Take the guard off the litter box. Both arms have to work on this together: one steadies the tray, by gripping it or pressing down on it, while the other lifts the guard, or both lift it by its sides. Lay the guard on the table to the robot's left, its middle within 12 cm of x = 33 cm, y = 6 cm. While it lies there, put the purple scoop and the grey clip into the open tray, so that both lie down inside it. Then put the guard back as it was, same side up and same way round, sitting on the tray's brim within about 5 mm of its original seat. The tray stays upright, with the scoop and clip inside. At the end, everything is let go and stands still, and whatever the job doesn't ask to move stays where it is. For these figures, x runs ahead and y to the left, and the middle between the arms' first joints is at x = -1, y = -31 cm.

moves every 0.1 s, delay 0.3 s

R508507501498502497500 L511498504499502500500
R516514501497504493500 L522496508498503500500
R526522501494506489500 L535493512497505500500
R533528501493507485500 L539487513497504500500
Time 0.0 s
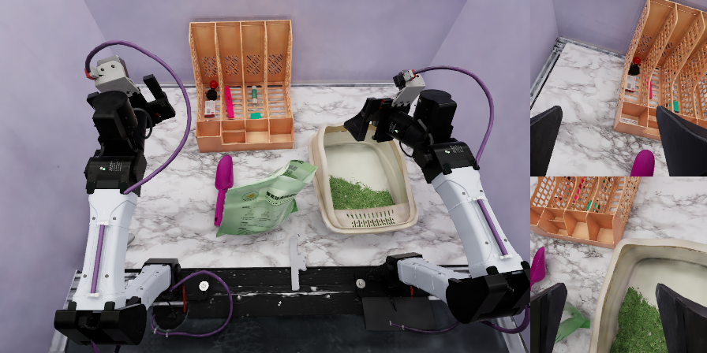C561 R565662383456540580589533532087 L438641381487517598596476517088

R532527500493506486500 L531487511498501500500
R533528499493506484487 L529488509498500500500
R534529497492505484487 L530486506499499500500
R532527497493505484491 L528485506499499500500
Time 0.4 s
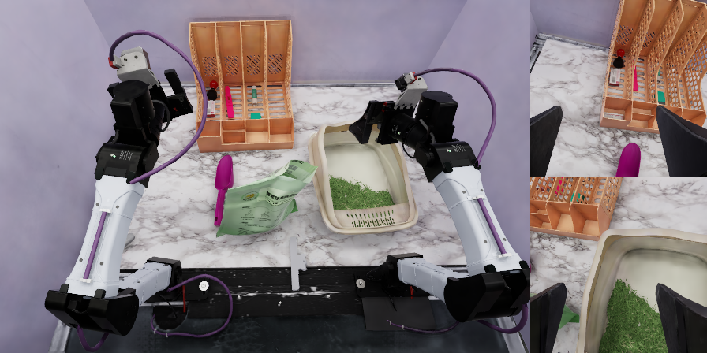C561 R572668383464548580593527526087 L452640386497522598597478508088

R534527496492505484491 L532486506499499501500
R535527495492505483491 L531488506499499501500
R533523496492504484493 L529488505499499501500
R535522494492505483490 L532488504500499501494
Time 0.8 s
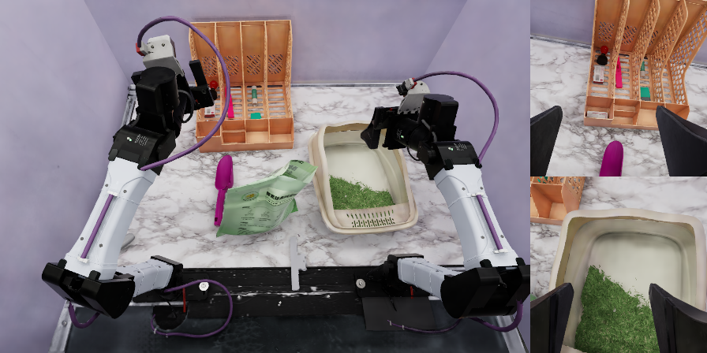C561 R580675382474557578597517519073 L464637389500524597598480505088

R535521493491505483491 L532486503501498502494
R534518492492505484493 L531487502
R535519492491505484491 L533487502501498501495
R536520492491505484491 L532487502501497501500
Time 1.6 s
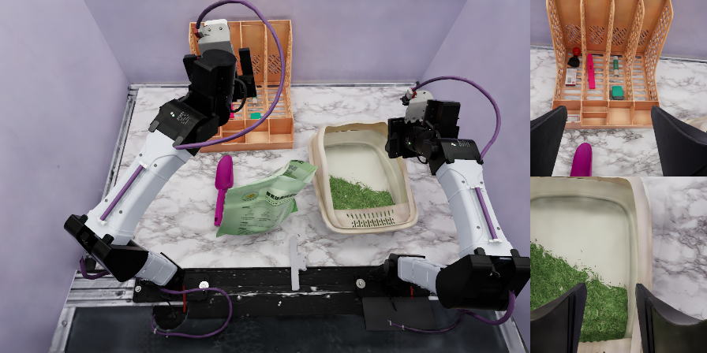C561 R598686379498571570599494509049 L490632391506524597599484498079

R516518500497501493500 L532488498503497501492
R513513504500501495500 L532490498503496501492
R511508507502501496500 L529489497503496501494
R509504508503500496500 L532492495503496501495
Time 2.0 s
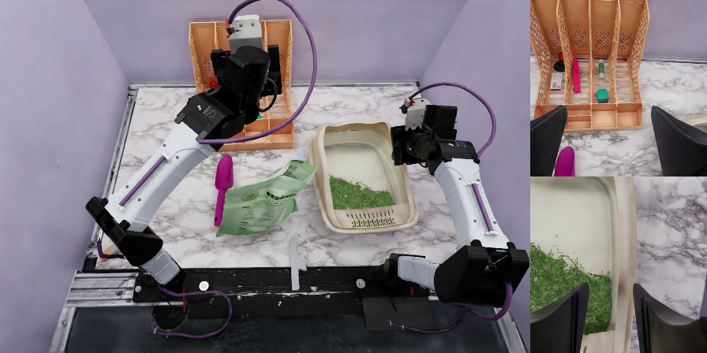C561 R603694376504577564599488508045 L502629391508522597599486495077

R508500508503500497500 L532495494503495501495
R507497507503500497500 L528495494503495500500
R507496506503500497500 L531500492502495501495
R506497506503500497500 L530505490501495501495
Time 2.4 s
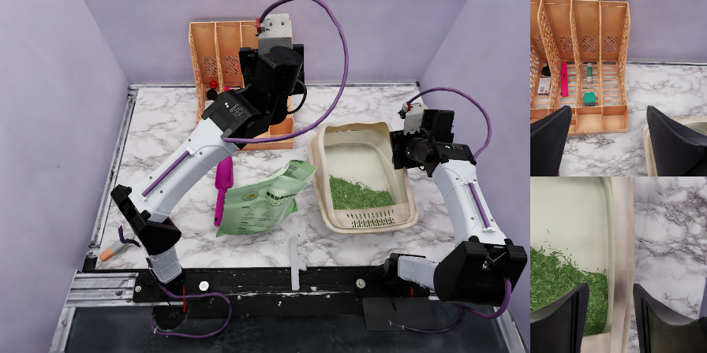C561 R604697377505577564599487508045 L515627390508519598599487494068

R506497506502500497500 L528506490501495501500
R505498505 L529513487500495501495
R504499503 L527517485499495502500
R502498501 L525518485499494502500
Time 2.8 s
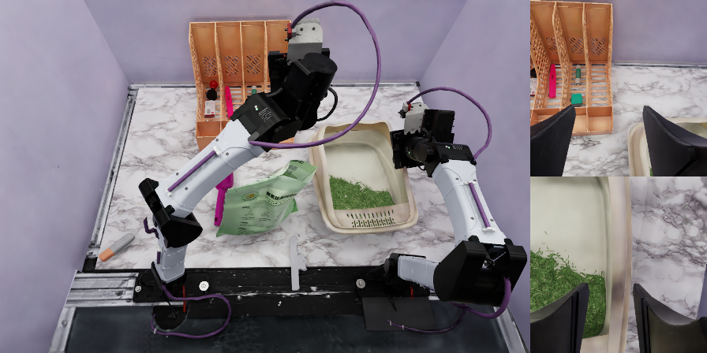C561 R605696378506576565599485508045 L528628387508517598599488494063

R501498501 L524522483498495502495
L522527482498495503500
L519529482498495504500
L517531482498494504500
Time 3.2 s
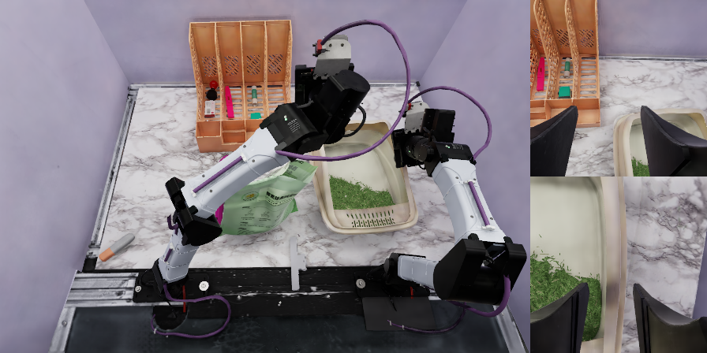C561 R606696378508576565598484508045 L539633383507518598599489495058

L515533482497494504500
L513534483497494504500
L508537482497494506492
L504539481497494507492
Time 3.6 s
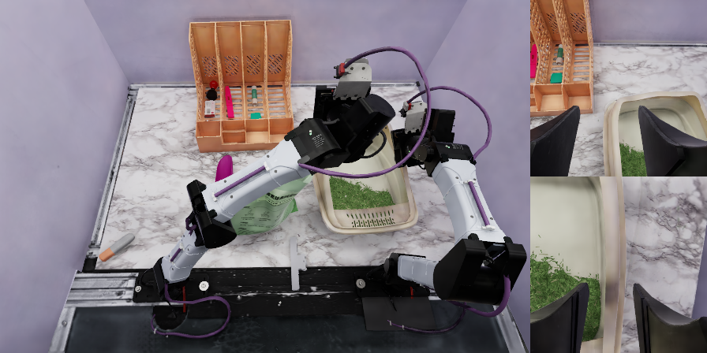C561 R606696378508576565598483508045 L548643377506522597600492496055

L501537482497494507494
L497541483497493508495
L495546484497493509495
L493542486498493509500
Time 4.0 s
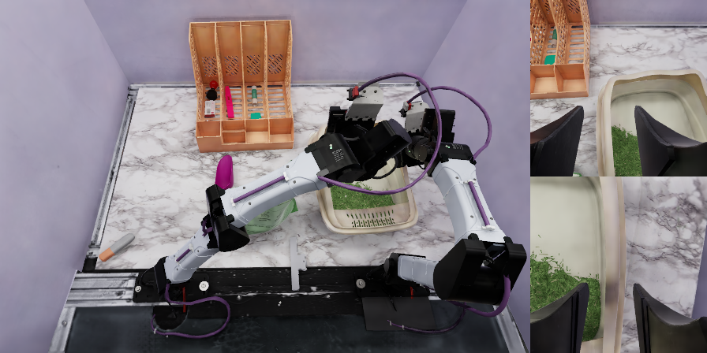C561 R606696378508576565598483508045 L553654372504527596600496497048

L490541485498493509500
L490541485499493510500
L489541486500493511500
L490545488501493512500
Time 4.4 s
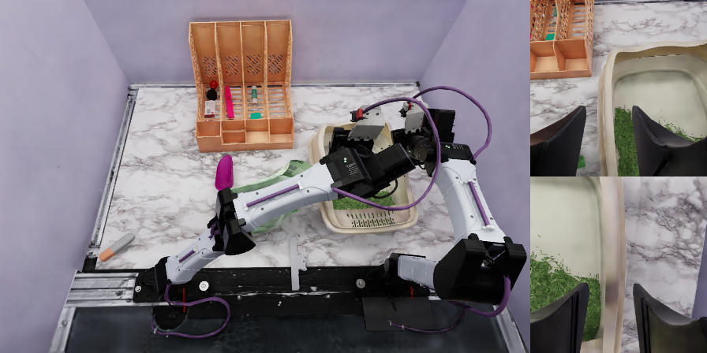C561 R606696378508576565598483508045 L554667367499532595600502500044

L490544491501494512500
L489539493502494512500
L489527496503495510500
L492519500504496508500
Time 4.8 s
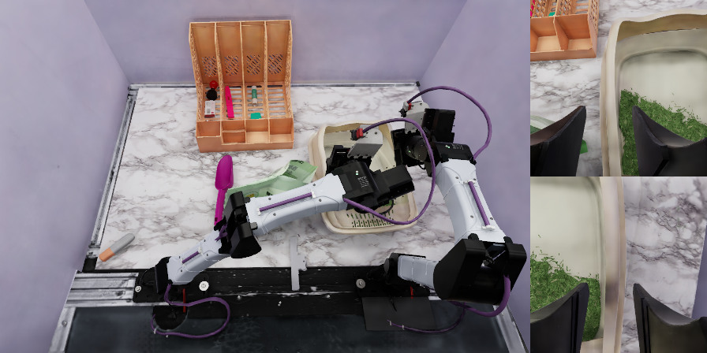C561 R606696378508576565598483508045 L554680363493536593600509504044

L494514502505497507500
L495512504505497507500
L495513505505497507500
L496512505505498507500
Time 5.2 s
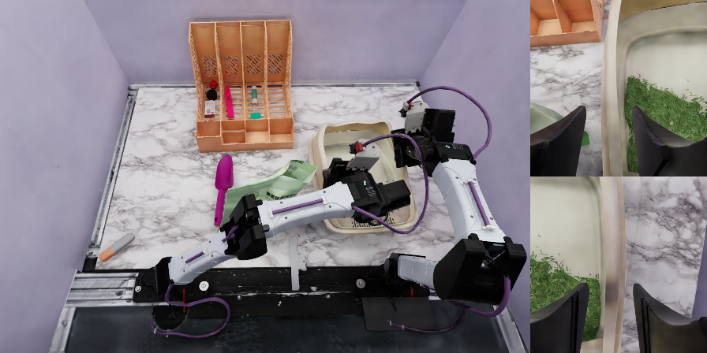C561 R606696378508576565598483508045 L553689362489537592599513506044

L494503504505498505500
L495498506506498504500
L496498507506498504500
L497500509506498504500
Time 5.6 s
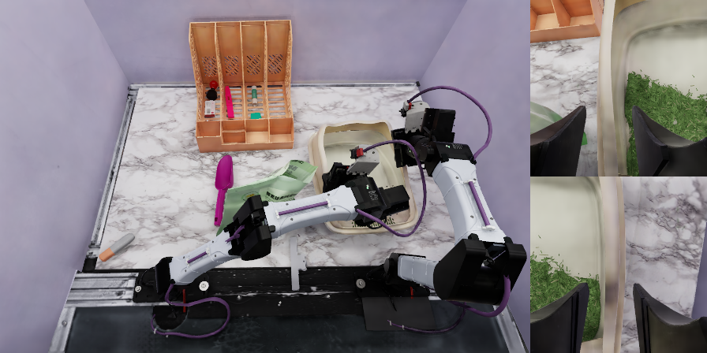C561 R606696378508575565598483508045 L554695362487538592598517507044

L499502509506499504500
L499498508506499503500
L497495507506499503500
L494494506505499504500
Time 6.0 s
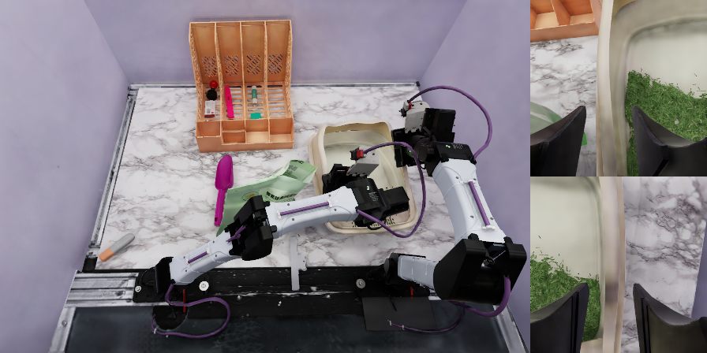C561 R606696378508575565598483508045 L555696362487537592598517507044

L493494506505499505500
L492494505505498506500
L492491505505498505500
L492492505505498505500
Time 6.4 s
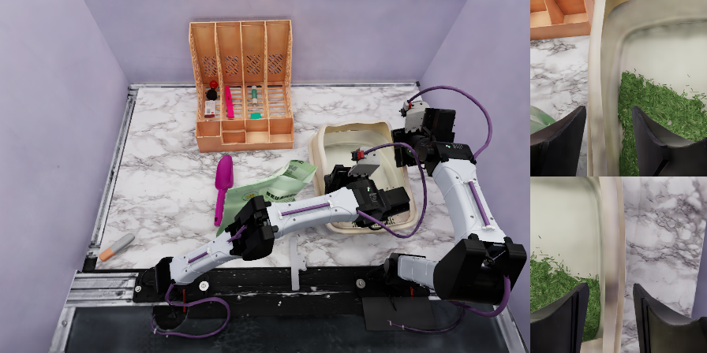C561 R606696378508575565598483508045 L556697362488537592599516507044

L493496504503499505500
L495499503502499503500
L496501502
L497502501
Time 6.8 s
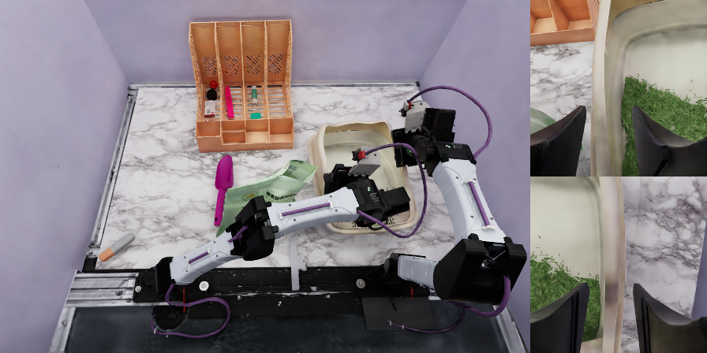C561 R606696378508575565598483508045 L555695363486533594598518508044

L498503500
hold
hold
hold
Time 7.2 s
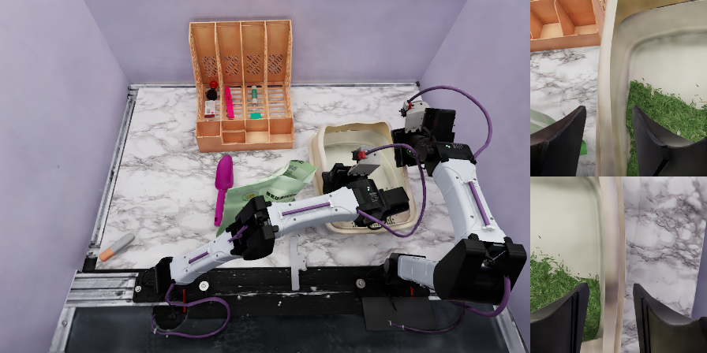C561 R606696378508575565598483508045 L554695364485532594598519509044

hold
hold
hold
R502509502 L499501502
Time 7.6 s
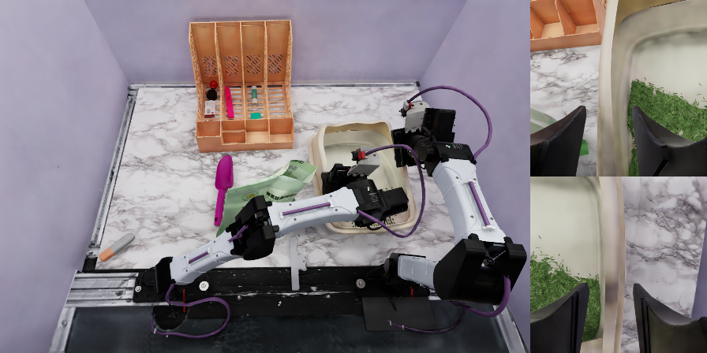C561 R606696378508575565598483508045 L554696364485532594597520509044

R504517505 L497504504
R507527508 L494508508
R509534509 L494502511500500495500
R508531507 L498491510501500492500
R506523507 L501489510502501490500
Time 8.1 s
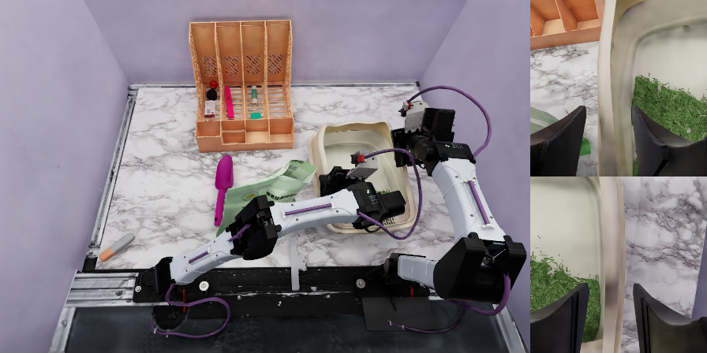C561 R607698379508576565598483507045 L552702364483532593596527509043

R504516507504499500500 L503493508501501491500
R504514506503499500500 L501498506501502493500
R503514503 L504494506501501492500
R503514503 L504494506501501492500
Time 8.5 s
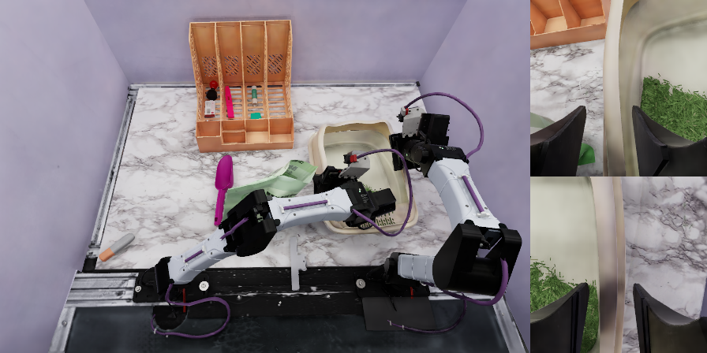C561 R608705381508576564598484506045 L548705367482532593596527509043

R503515502 L505491505501501492500
R503516501 L503493505500501493500
R502515500 L503493505500501494500
R502512499 L501496506500501495500
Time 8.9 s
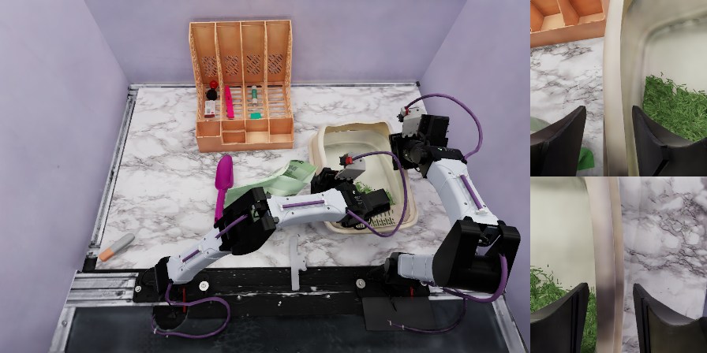C561 R609706382508576565599484506045 L548707368483531593596525509043

R502510499 L500498506499500495500
R502510498 L500499506499500496500
R502510498 L500499506499500497500
R501510498 L500499505499500497500
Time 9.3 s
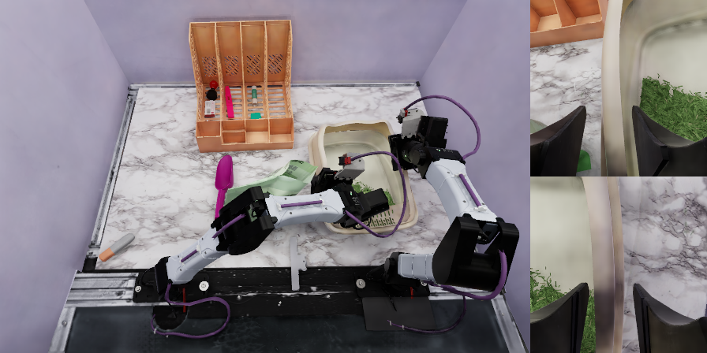C561 R609708383508576565599484506045 L548707368485531594597522508043

R501508498 L499499505
R500504500 L499499505
L499499505
L499499504
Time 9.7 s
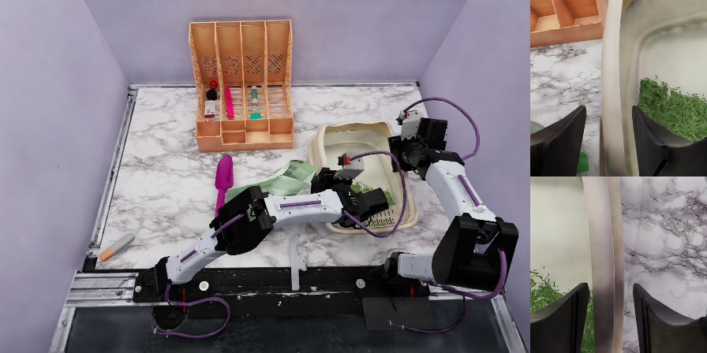C561 R609710382508576565598484507045 L548707368485531594597521508043

R500500500501500500460 L499499503498500499460
R500500499500500500460 L499500501498500499460
R500500498500500500468 L500500500498501500469
R502498499500500498490 L499500497498501502489
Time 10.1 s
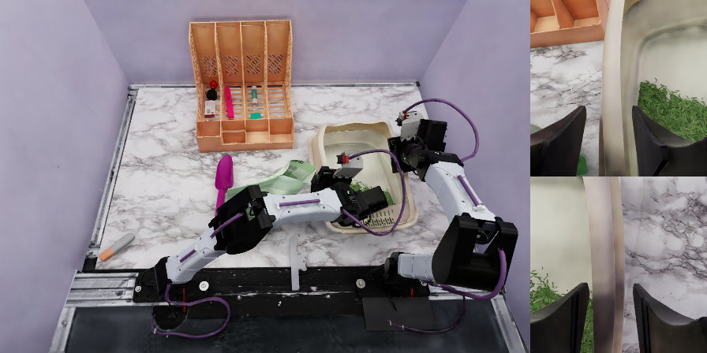C561 R609710382508575565598484507032 L548707370485530594598520509031

R502499499500500498489 L498500497498501502490
R502499499500500498489 L498500497498501502490
R502499499 L499500497498501502490
L499500497498501502490
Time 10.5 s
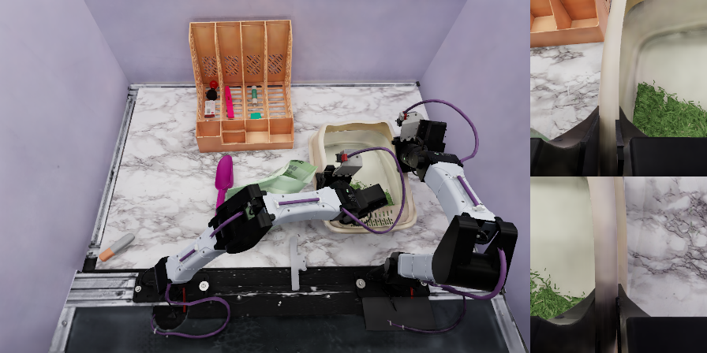C561 R609711382507575565599485506011 L548707370485530594598517510011

L499500497498501502490
L499500497498501502490
L499500498
L499500498
L499500498
L499500498
R501498499500499500490 L499497498498501503490
R502498499500499501490 L500495498498501504490
R502498499499499503490 L500491498498501506490
R504498499499500504490 L501487498498501507490
R504496500499499505490 L502484498498501509490
R505495501499499505490 L503485499499500509490
R505491503500498503490 L503486499500500508490
R504487503 L502485499501500506490
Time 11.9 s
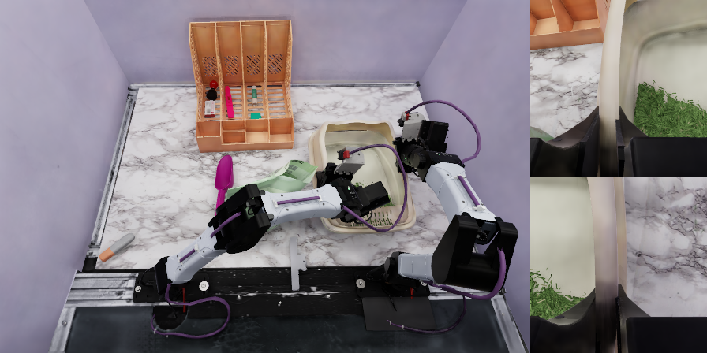C561 R609711382503576565599491505011 L549703370485533593597522508012

R503482503 L500488499502500503490
R503479504501498497490 L500488500503499501490
R503478505502498496490 L500490500504499500490
R502476506502498495490 L499490500504499499490
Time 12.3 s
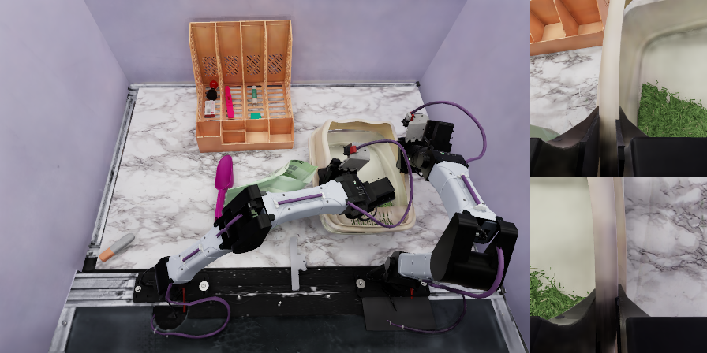C561 R609711381501577563600495505011 L549700370484535592596526507012

R502474507503497494490 L499490501505499498490
R501472507503497493490 L498490501505499497490
R501472507504497493490 L498489501505499496490
R501474507505497494490 L498490501505499497490
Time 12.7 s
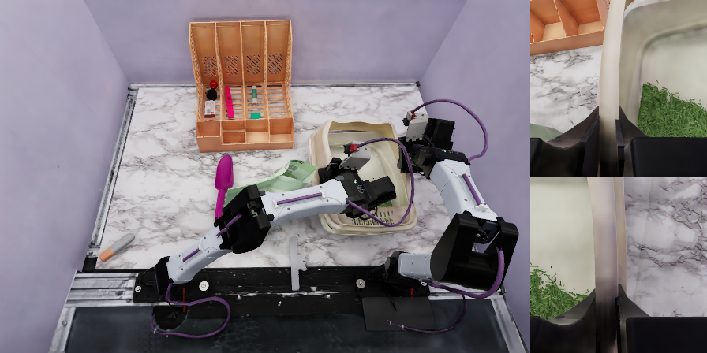C561 R609710380502578562600493504011 L549700370484536592596526506011

R501476507505498495490 L499490501505499498490
R502477508505498496490 L499490501505499499490
R502477508505497496490 L499490501505499499490
R501477508505497496490 L499490501505499499490
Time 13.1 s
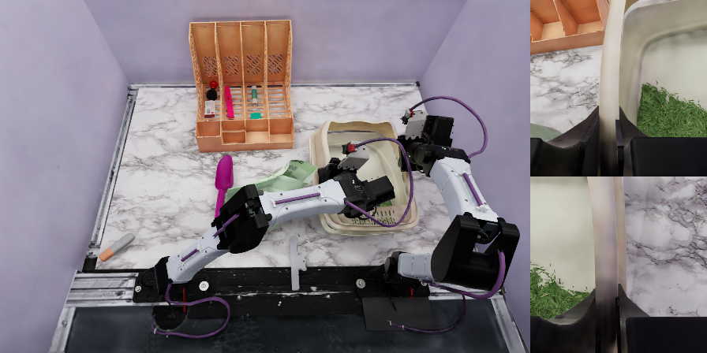C561 R609708380504579561599491505011 L549700370485536592597524506011

R501478508505497496490 L499490501505499499490
R502478508505497496490 L499490501505499499490
R502478508505498496490 L499490501505499500490
R502474508505498496490 L499485501504499500490
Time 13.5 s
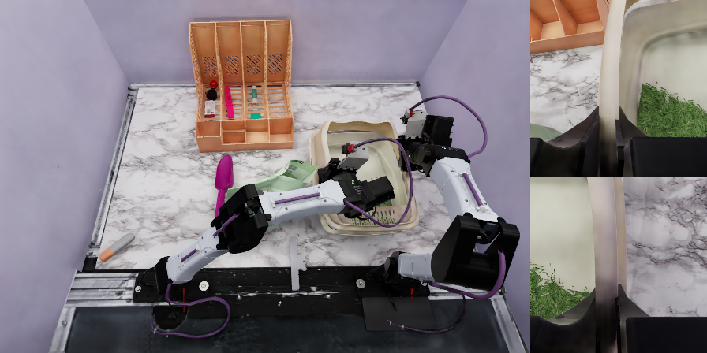C561 R609708380504579561599491505011 L549700370485536592597523506011

R502469508505497496490 L499481501504499500490
R501464508505497497490 L499475501504499500490
R501462508505497497490 L499473501504499500490
R501464508505498497490 L499475501504499500490
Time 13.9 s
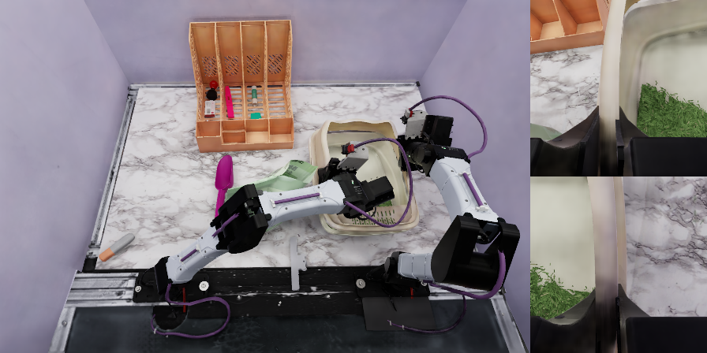C561 R609707380505579561599490505011 L549699370485536592597523506011

R501468507506498497490 L499478501504499500490
R502473507506498497490 L499484501504499500490
R502477507506498497490 L500487501504499500490
R502477508506498496490 L500489501504499500490
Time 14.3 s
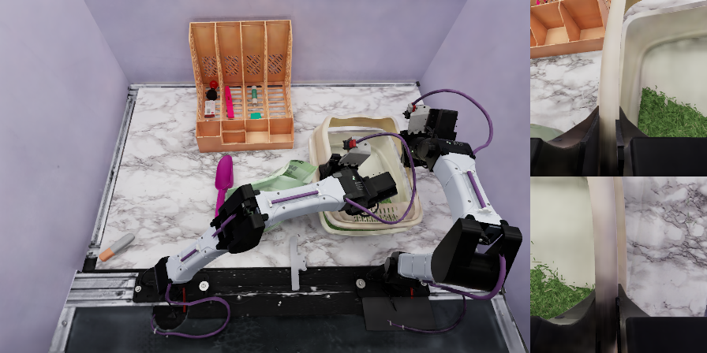C561 R609702380504579561599490505011 L549694370486535592597522506011

R502477508506498496490 L500489501504499500490
R502478508506498496490 L500489502504499500490
R502477508506497497490 L500489502504499500490
R502477508506497497490 L500489502504499500490
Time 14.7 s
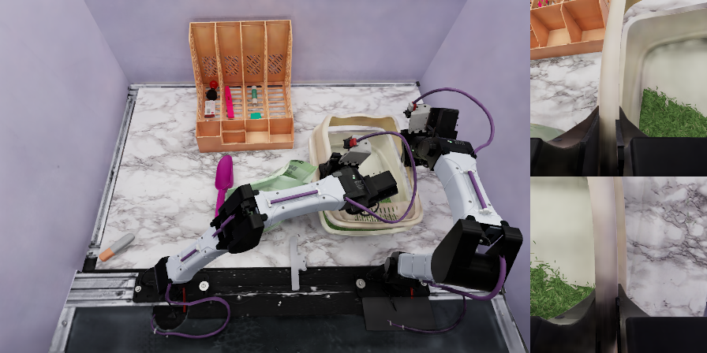C561 R609702380504579561599491505011 L549694369486536592597523506011

R502478508506497497490 L501489502504499500490
R502478508506498496535 L501489502504499500490
R502478508506498496535 L500490502504499500490
R503478508506498496531 L501490502505498499490
R501482506505500499500 L508490504506498494490
R500491503 L509491504506498492490
L508496504506498494490
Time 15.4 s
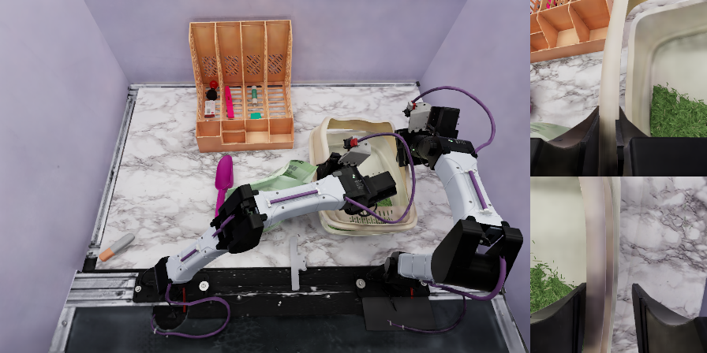C561 R609699382504577563599488508045 L546693369483536592595530505011

R499503499 L506503503504498496490
R499503499 L506504502503499496490
R499503499 L506505501502499496490
R498492497 L504502500501500497490
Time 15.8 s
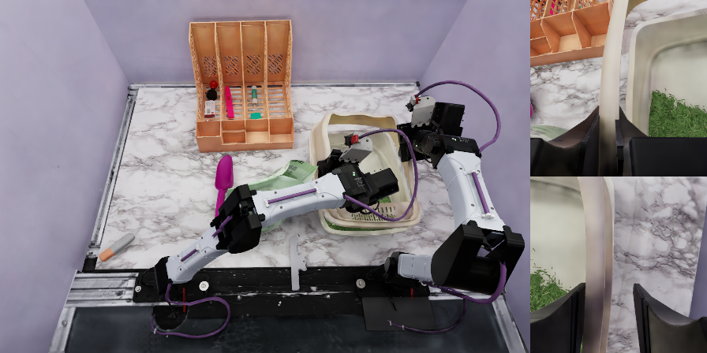C561 R610696383505575566599486508045 L547690370484534593596527507011

R497481495 L502501499
R495465488
R494457481 L499502499
R495460472496500501500 L498502499
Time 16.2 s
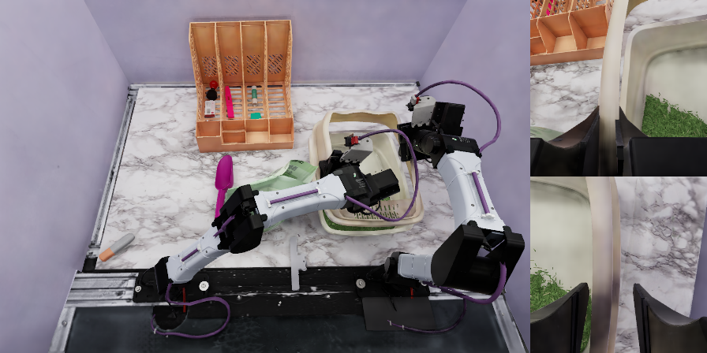C561 R610693383505574567599487507045 L549690370484532593597522509011

R495466467495500501500 L498502499
R496485471494500501500
R496500478493500501500
R497509486493500501500
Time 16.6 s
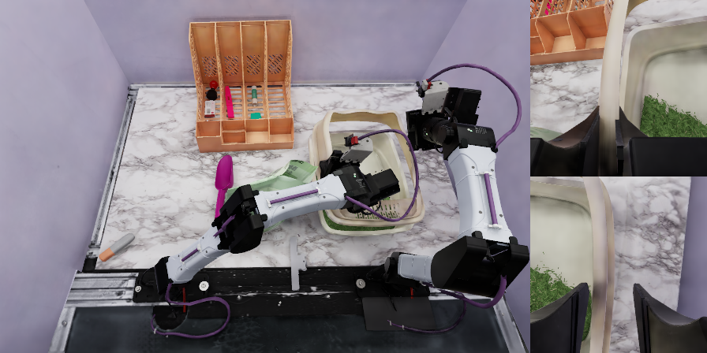C561 R609677380506571570599486506045 L548691370484532593597523509011

R498510490494500501500
R499508493495500501500
R499507494496500501500
R499506496497500501500
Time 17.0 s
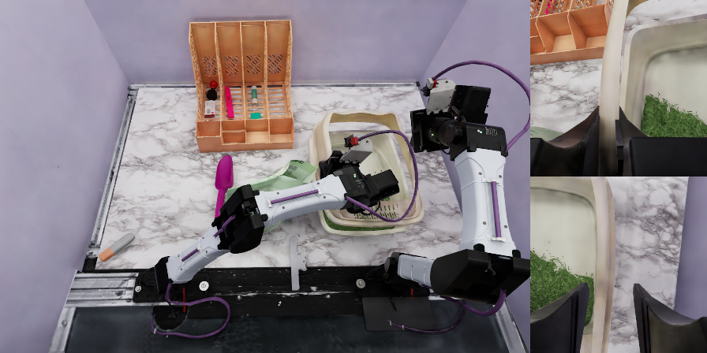C561 R609675376506573568599486507045 L548691370484532593597523509011

R499504497
R500503499
R500503500
R500502500
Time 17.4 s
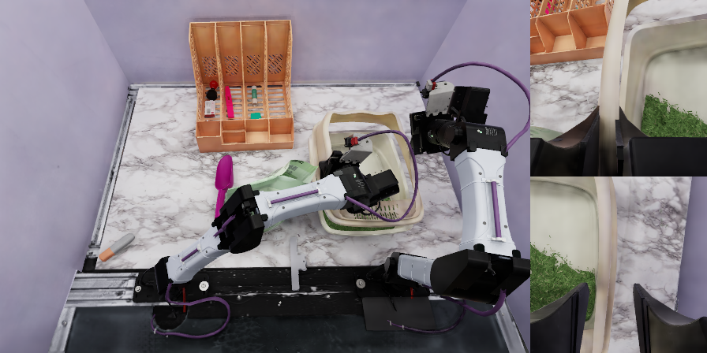C561 R608676375505575566599487507045 L548691370484532593597523509011

hold
R500502500
hold
hold
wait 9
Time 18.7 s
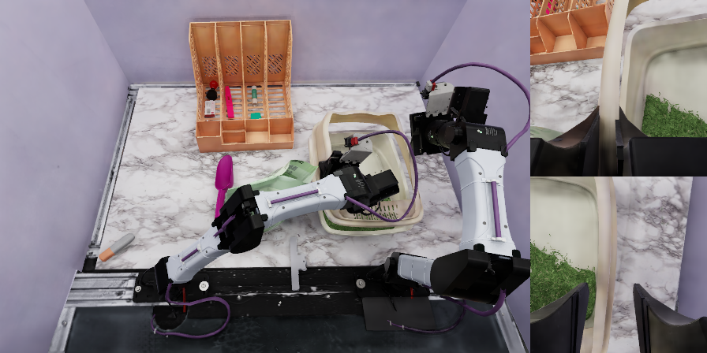C561 R608677375505575565599487507045 L548691370484532593597524508011

hold
R508495503
R516491504499500500500
R527484506
R532474508500497499500
R533469506502495498500
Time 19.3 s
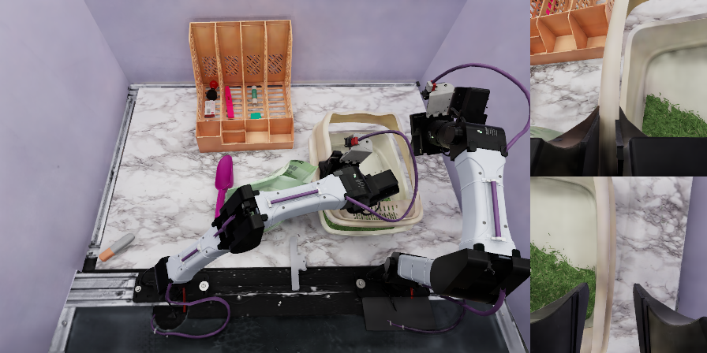C561 R612678375507577564599488503045 L548691370484532593597524508011

R532470503502493499500
R524477500501492499500
R518481499501492500500
R510485499501492500500 L502488502500500495490
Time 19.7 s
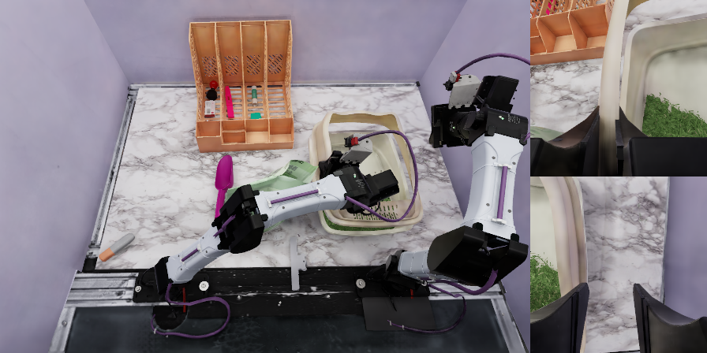C561 R624672377510576564599488500045 L548691370484532593597524508011

R506486498501492500500 L503477504500500491490
R501487499501493499500 L503462505501500486490
R497489500501493499500 L502448505501500481490
R495491501501494499500 L500445506501500481490
